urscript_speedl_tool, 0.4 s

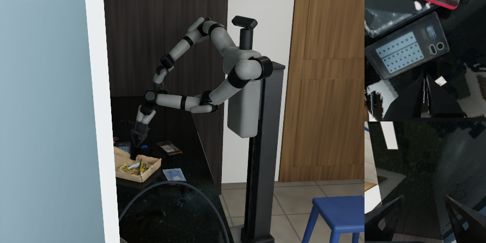R -129 699 2166, 2 100 1, -94 3 -35, 90. L -225 814 1892, -26 96 9, 32 -1 95, 7. Camera 827, 0 34 94, 100 0 0

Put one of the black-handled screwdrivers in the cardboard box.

speedl(in_tool([0.000, 0.000, 0.000, 0.00, 0.00, 0.00]), a=5) # right
rq_move(2) # right
speedl(in_tool([0.005, 0.005, -0.001, -0.01, 0.01, 0.01]), a=5) # left
rq_move(255) # left
